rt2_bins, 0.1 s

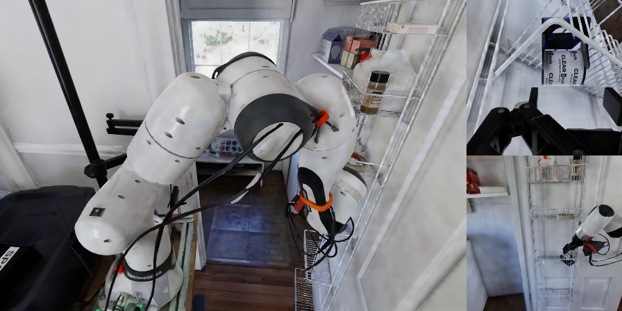R 613 198 24, 52 19 -83, -35 94 0, 71. Camera 185 -378 661, 6 84 -53, 100 -7 1

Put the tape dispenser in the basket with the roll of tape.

0 132 129 122 128 128 128 52
